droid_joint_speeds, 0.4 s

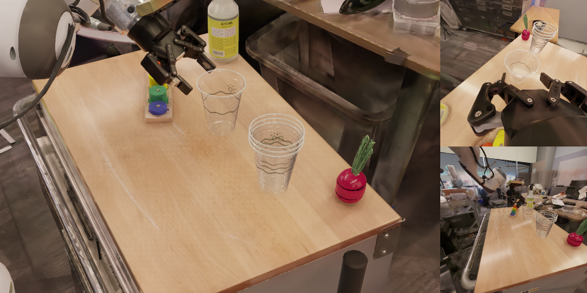R joints 17 49 3 -69 -53 89 -57, 696 21 99, -2 -82 -57, -100 0 3, 87. Camera -230 -506 819, 68 36 -64, 47 -89 0

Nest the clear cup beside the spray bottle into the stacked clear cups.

[-0.02, -0.02, -0.02, -0.08, -0.01, 0.07, 0.02, 0.00]
